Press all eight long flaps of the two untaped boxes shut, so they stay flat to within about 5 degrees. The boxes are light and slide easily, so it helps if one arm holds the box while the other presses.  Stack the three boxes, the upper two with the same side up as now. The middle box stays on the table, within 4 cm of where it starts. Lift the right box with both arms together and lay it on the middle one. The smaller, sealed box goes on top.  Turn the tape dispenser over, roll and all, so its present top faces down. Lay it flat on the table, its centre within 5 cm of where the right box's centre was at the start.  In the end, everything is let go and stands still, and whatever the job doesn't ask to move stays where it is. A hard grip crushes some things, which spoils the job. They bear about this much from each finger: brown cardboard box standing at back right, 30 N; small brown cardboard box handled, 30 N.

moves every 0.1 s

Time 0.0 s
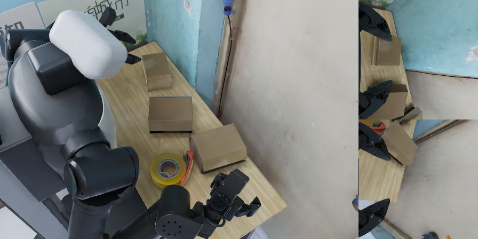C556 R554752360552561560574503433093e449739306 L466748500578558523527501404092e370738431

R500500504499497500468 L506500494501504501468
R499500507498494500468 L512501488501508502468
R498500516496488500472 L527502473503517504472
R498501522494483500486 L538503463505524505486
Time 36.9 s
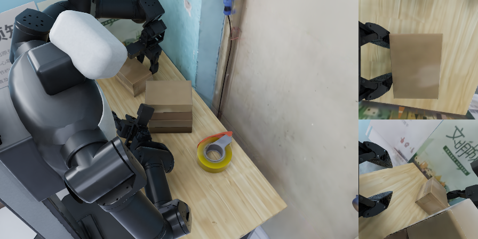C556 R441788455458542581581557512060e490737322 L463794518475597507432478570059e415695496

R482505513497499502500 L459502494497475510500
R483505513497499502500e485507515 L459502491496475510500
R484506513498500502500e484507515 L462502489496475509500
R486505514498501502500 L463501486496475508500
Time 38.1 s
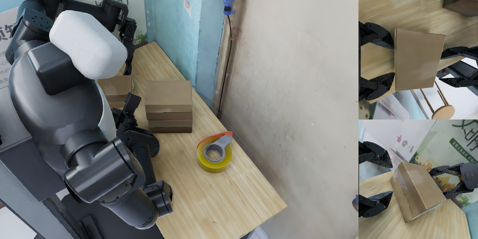C556 R426794468456546577578562507060e479741338 L431794501468584457408461493059e388693498

R498500501 L497500499
hold
hold
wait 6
R500501502499500499500 L503500500
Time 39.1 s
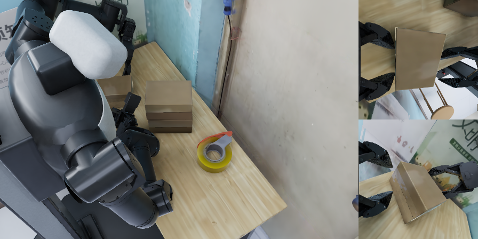C556 R426794468455546577577563507060e479741339 L430794501468584456408461492059e387693498

R501501505498500498500 L505500500500500498500
R505501512497499496500 L511500499499501496500
R507501517497499495500 L514499498499501495500
R507499518499500496500 L510500493500501497500
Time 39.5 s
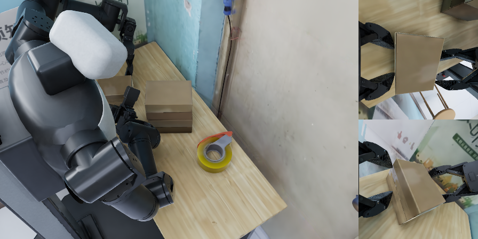C556 R426794472456551574580559506060e480739345 L434794500472586456406466493059e388693498

R504499515 L505499489
R503500509e505496510 L502499491
R504498506e508496506 L502500492
R507492505 L505495492
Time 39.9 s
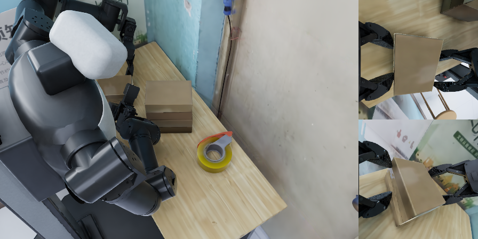C556 R426795474456553573581559506061e481738348 L434794500472586458406466492060e387692498

R509486505 L507490492
R515470507 L512476494497500499500
R521457508503501500500 L516465496497498499500
R527448510505501500500 L520457498496496498500
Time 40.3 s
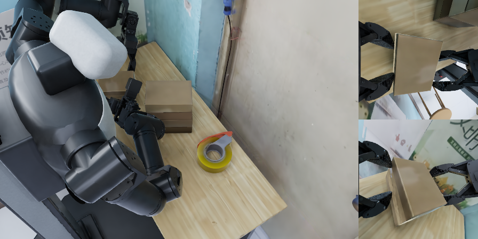C556 R430785473455553572581559507061e486737347 L438783499474585455406466491060e386689498

R528446509506500501500 L521454498494495498500
R530445509507500501500 L521453498493495498500
R531444509506501500500 L522453498494494498500
R530445508506501500500 L521454498494494499500
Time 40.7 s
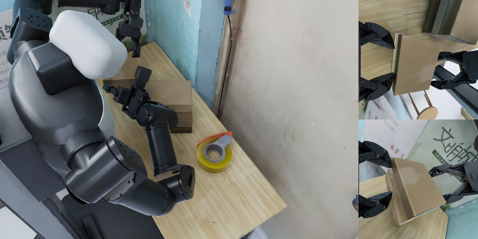C556 R437769474453549573580560511061e493734346 L445767500479582447407466485060e386685499

R530445508507500500500 L521454498493495498500
R532450504506500500500 L524459494493495498500
R534454500505500500500 L526463491494494498500
R536462494505499499500e528482491 L529470484495494498500
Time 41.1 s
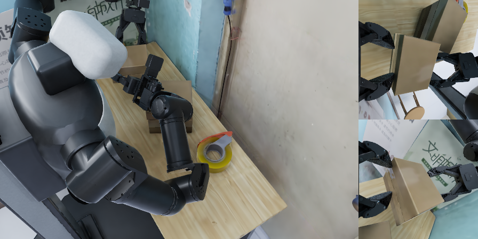C556 R447752473451545575579560516061e501729346 L453750499485577438408466479060e387683500

R537468490505498499500e529481487 L530475480495495498500
R540477483503497500500 L533483472494496498500
R542481479502497500500 L535488468495495498500e513496502
R543486476502497499500 L537493464495495498500e514497502
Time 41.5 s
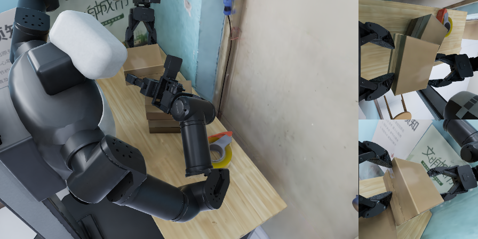C556 R464744463446543572577559523061e513721337 L467742490495573432410467471060e392682501

R543488474503497500500 L536496462495496498500
R543491472503496500500e513487473 L536498460495496498500
R542490472502496499500e511487476 L536497460495496499500
R541489475502497500500 L535496461496496498500
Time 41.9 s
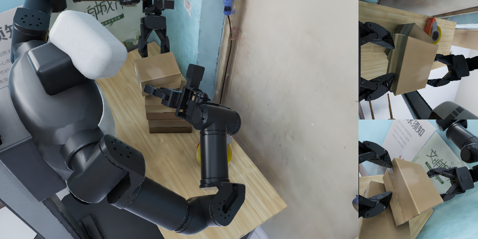C556 R480743450441543568575559528061e519715326 L482742477503569428413466464060e398683501

R539490476502497500500 L534496462496496498500
R528491484502498500500 L524496470496498499500
R518491491502499500500 L516497478497500499500
R508492499 L508497486
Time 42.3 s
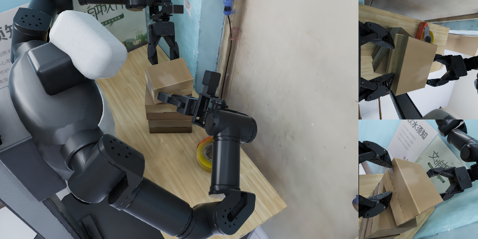C556 R489742442438543566574560531061e522710320 L490741469508567426414466461060e402685501

R504493503 L504498489
R501493505 L501498491
R501493505 L501498491
R501493505 L501498491
R501493505 L501498491
R501493505 L501498491
R501493505 L501498491
R501493505 L501498491
R501493505 L501498491
R501493505 L501498491
R501493504 L501498491
R500493504 L501498491
R500495504 L500500491
R500497504 L500501491
R498501504 L498506491
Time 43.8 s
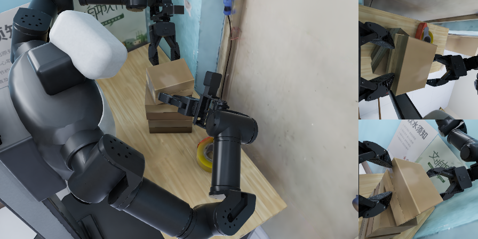C556 R490743442438543566574559531061e522710319 L491741469508567426414467460060e403685501

R497505503 L497510490
R497505503 L496511490
R498502504 L497509490
R503498496 L494504500
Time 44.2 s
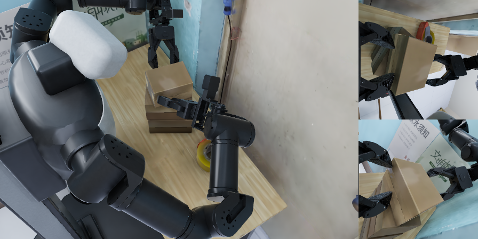C556 R489746441438542566574559531061e521711318 L490745468508567426414467461061e402686501

R507495487 L491502509
R512490476 L487494522
R515485470 L486487531
R513486477 L491487526
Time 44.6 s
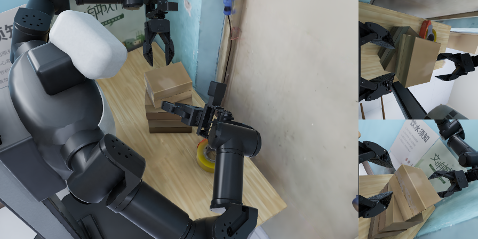C556 R493742433438541567574559532061e521708310 L485743475506566425414466463060e400685501

R509491485e497496486 L495490517
R503496492e497501493 L498495507
R503498498 L500497503
hold
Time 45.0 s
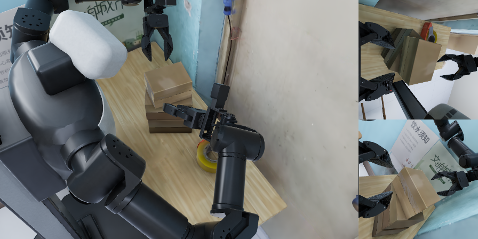C556 R495740429438541567574559532061e520707307 L484741479507566425414466462060e399684501

hold
hold
hold
hold
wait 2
